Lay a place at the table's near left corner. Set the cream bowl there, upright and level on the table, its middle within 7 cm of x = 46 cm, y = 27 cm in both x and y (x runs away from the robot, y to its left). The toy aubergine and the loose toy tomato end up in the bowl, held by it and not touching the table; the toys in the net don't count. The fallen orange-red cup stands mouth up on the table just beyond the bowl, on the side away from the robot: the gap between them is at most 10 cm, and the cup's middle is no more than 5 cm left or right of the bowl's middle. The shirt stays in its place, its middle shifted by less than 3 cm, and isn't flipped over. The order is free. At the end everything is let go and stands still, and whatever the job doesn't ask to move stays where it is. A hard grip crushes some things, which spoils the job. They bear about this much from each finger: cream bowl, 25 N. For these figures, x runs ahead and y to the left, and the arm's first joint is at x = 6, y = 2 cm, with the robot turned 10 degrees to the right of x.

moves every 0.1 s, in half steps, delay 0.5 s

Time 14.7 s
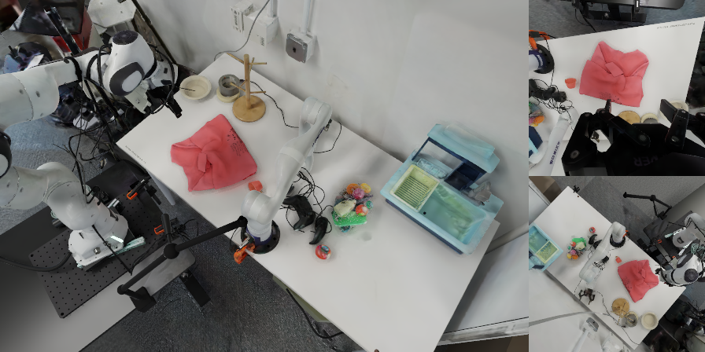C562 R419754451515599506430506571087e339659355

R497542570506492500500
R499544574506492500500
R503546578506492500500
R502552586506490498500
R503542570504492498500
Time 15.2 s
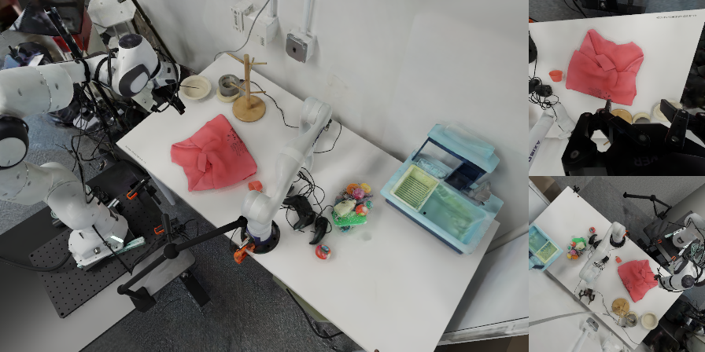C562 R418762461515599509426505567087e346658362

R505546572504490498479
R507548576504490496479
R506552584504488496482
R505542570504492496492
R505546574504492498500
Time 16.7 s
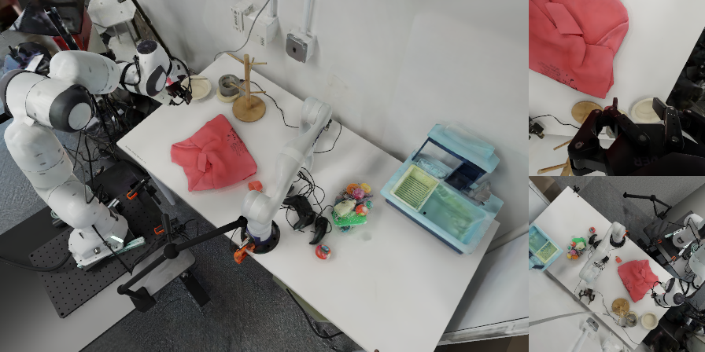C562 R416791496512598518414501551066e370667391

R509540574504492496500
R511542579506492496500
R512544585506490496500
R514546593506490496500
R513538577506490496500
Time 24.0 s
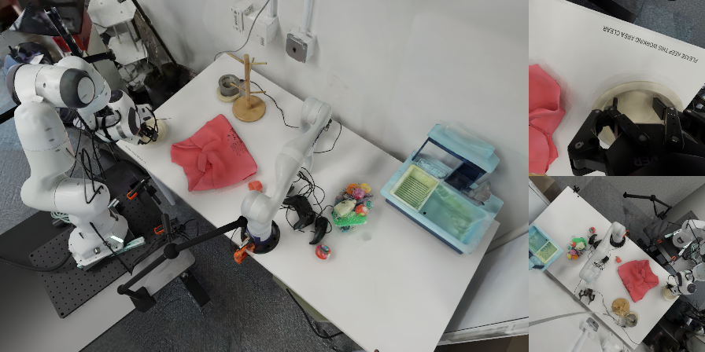C562 R367837474507599511408502540066e358677411

R550390494
R529428485
R507462480
R493486480
R489498478
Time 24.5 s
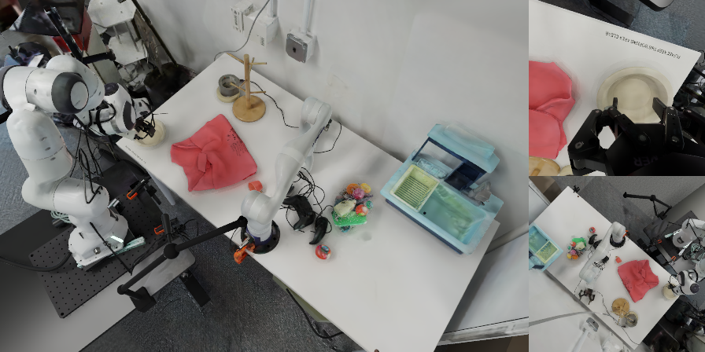C562 R371822476507599513409501542066e359670401

R491498478
R493498480
R495496484
R497492488
R498492494
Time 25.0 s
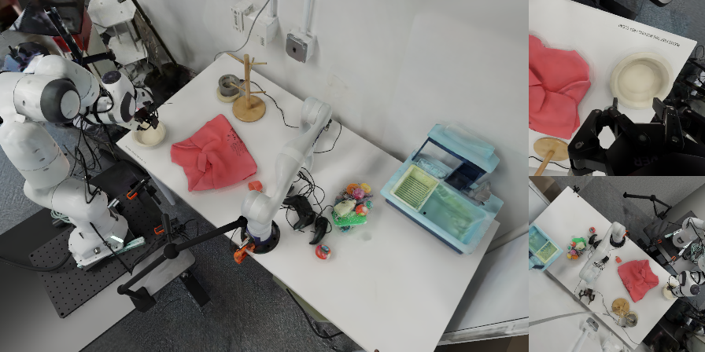C562 R376813477508599513409502542066e359665392

R500494498
hold
hold
hold
hold
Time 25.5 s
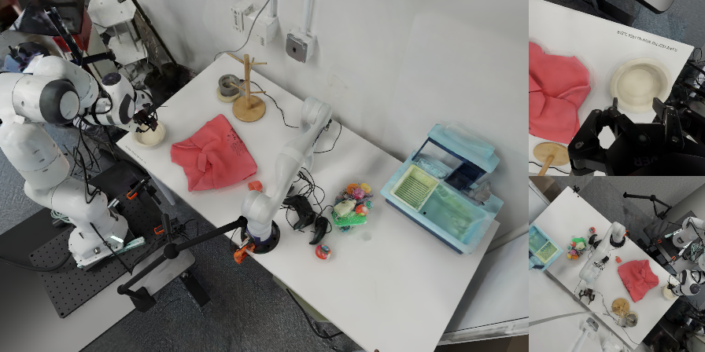C562 R375813475506599512410500543066e359665391

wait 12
R500500504
R500500504
hold
hold
hold
hold
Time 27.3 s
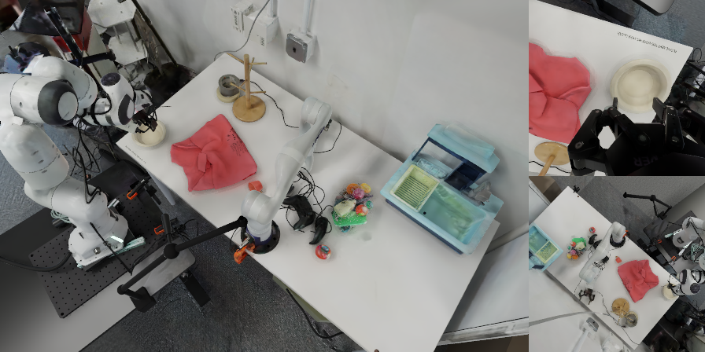C562 R375813474506599512410500543066e359664390

R511494488498506502500
R523488477496514502500
R542480456492524504500
R555470436488532505500
R551466436488530505500
R553460428490532506500
R551458420490534508500
R543462424490532508500
R548462420489534512500
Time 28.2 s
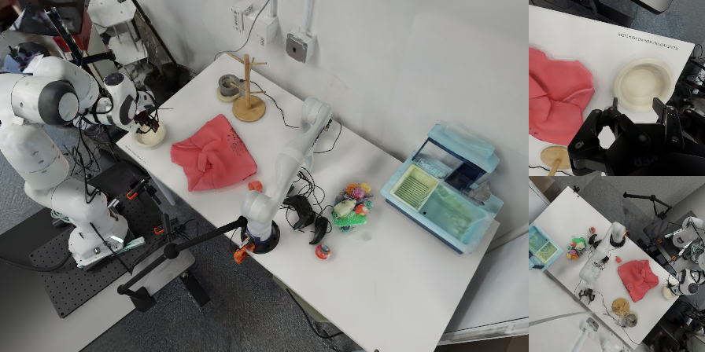C562 R379813472505599509414499551066e359664389

R548464416491538514500
R539470428493530512500
R541470424493532516500
R542472420495536518500
R531476433495530516500
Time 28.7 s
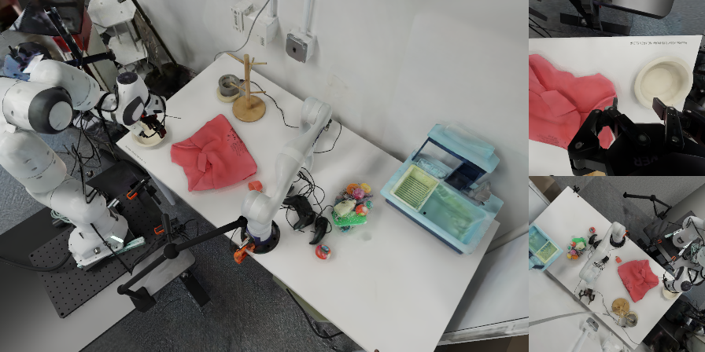C562 R389808463501600503425499567066e359662383

R533476427497532518500
R533476423499538522500
R523480437499530518500
R529480431501532518511
R529482425503536522511
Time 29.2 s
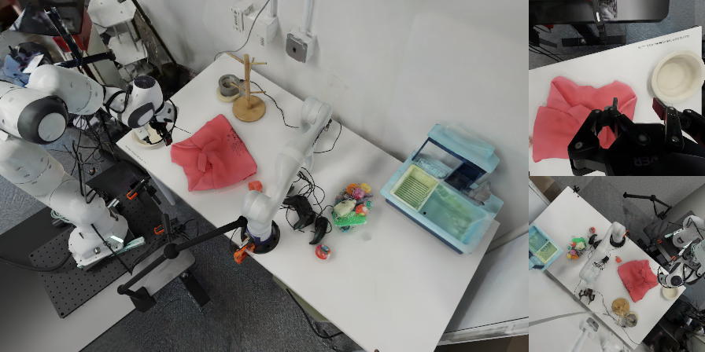C562 R398805452493600500442496581066e359660377

R517484439503528518509
R523486433503532520500
R523488429505536520500
R530490419507542524500
R534492411507546526500
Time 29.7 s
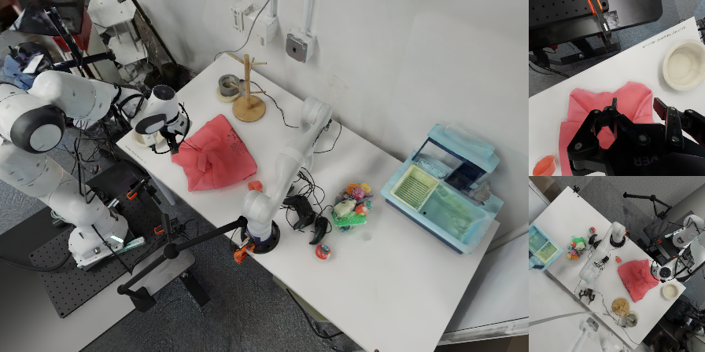C562 R407803440481598503463490592077e361660373

R521492433505534520500
R519496435505534520500
R519500437507538520500
R510502450505530516500
R519506441505532518500
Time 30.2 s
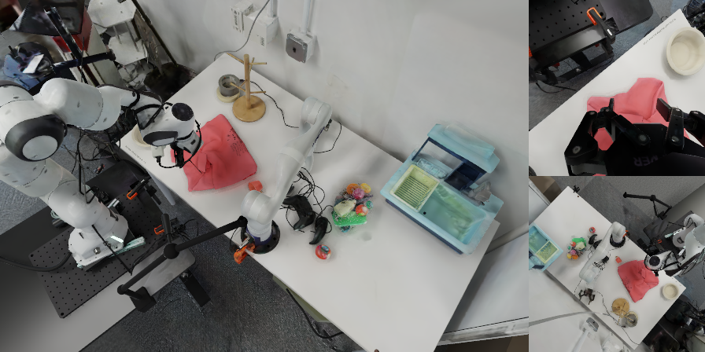C562 R415803429472595511485485598077e363659370

R521510433505536520500
R514508447503530518500
R523510439503532518500
R527512437503536520500
R522510451503530518500
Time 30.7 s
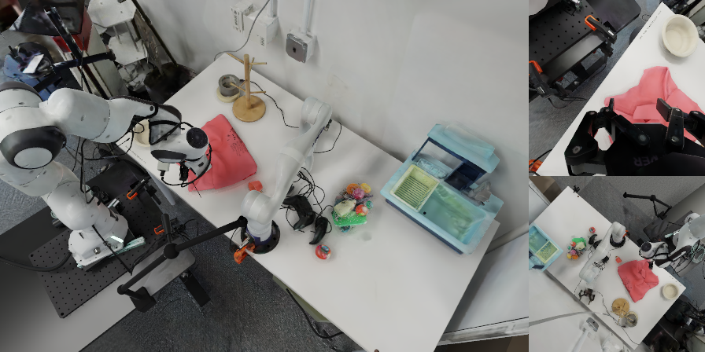C562 R421803417466592522509480598077e365660367

R527512441503534518500
R531514437501538520500
R524512447501532518500
R529514439499534518500
R531516435499538520500
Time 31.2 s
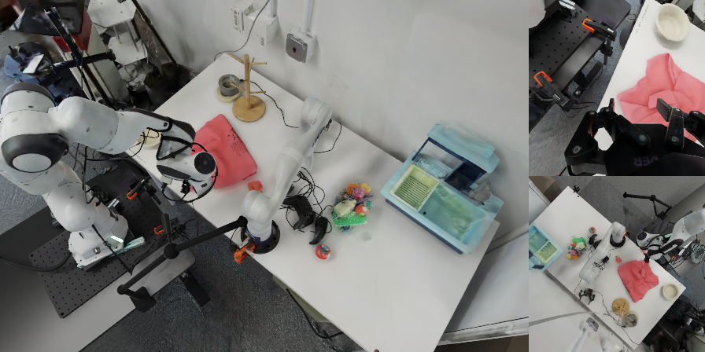C562 R427805404464588532533480592077e370661367

R524514445499534518500
R527516439497536520500
R529516433495540520500
R524514445495536520500
R527514439493538520500
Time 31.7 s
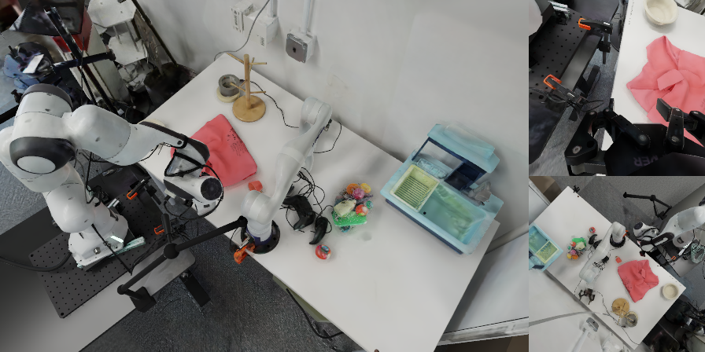C562 R433808393466585540553482583077e377662367

R529516433491540522500
R524514443491536520500
R527516437491538520500
R529518431489540520500
R525514441491536518500
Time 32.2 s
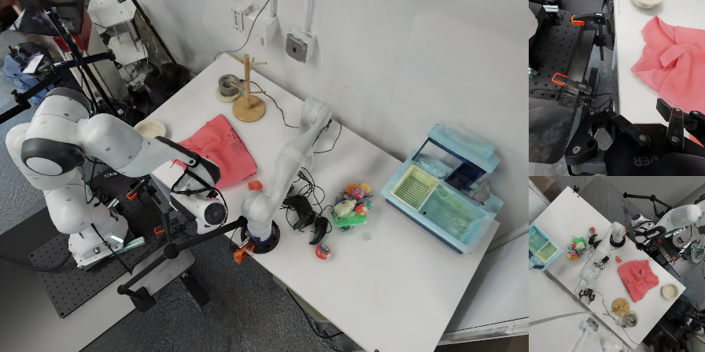C562 R439812380469584545570488570077e384665367

R527514437491538520500
R527516431489542520500
R524512443489536518500
R525514437487538517500
R527514433487540519500
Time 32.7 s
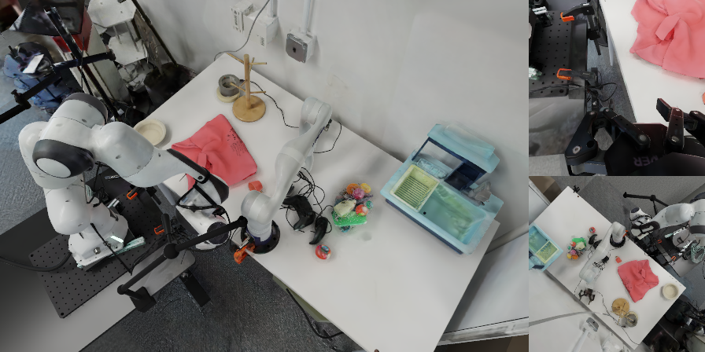C562 R445815367472585546584498554077e391669367

R522512443489536518500
R522512443489534516500
R518510451489530516500
R516508457491528516500
R514506463491526514500
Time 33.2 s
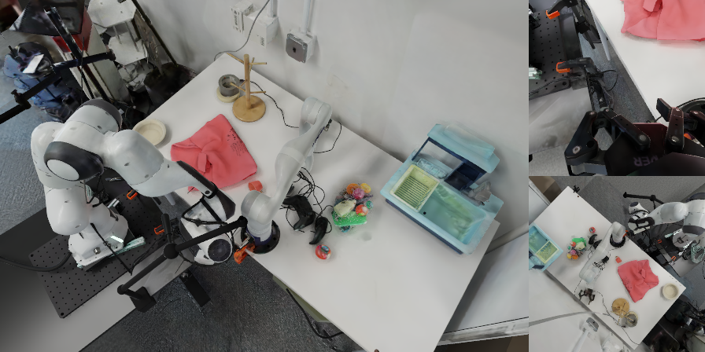C562 R450819354476586544593508535077e397672366

R511504472493522512500
R507502478496518510500
R507502482498516510500
R505500484498516508500
R505500484498516508500
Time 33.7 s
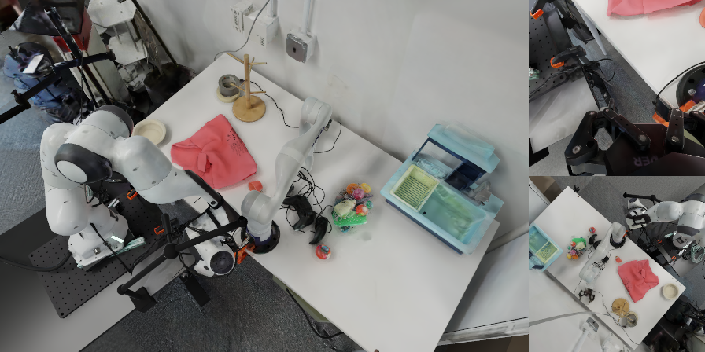C562 R454821345478588542597514520077e401675365

R505500484498516508500
R505498484498516508500
R502498490498512508500
R500496494500510506500
R498496500502508506500
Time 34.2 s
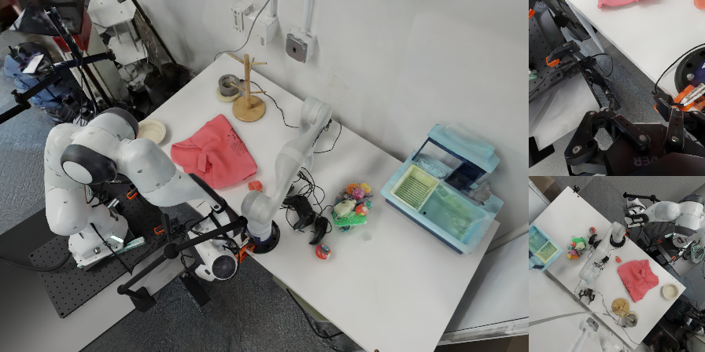C562 R456822340479589540598517512077e403677365

R496496500502508506500
R496494502502508506500
R496494502502508506500
R496494502502506504500
R498496502
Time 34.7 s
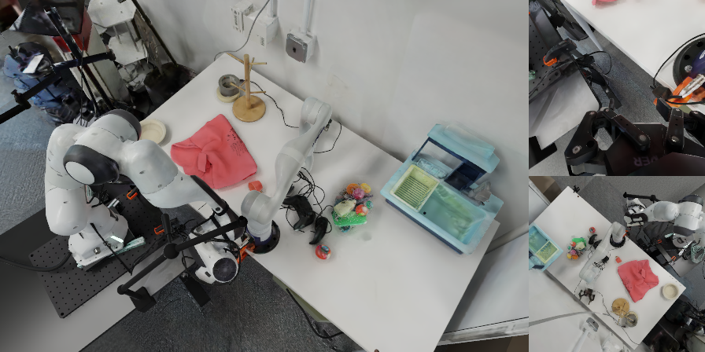C562 R457823338480590539598519508077e404678365

hold
hold
hold
hold
R502500498500502500500e502502500
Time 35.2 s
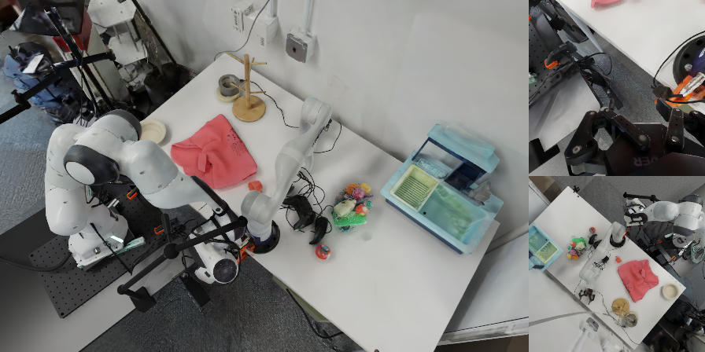C562 R456822338479589540598521505077e405678365

R508502496500506500500e506506500
R518506495502514500500e514512503
R532512491504522500500e524522505
R547516486504530498500e534532505
R559522479504536498500e544544508
R573526471506542496500e550552508
R588530466506546496500e556564510
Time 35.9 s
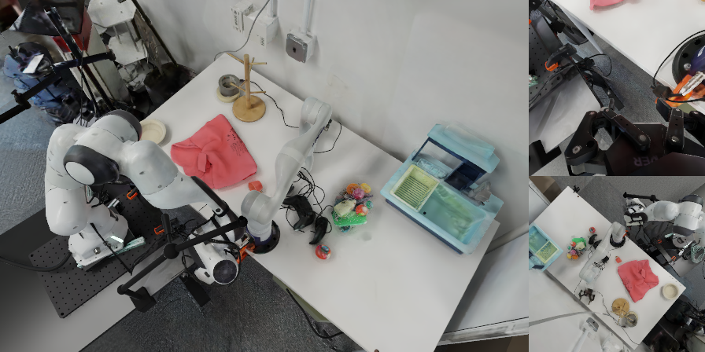C562 R457822338480589541598521502077e406679365

R600532460508550494500e562572511
R612532453508550490500e564582511
R624532447509552488500e564590509
R633530442511552486500e564598509
R641528440511550482500e562606507
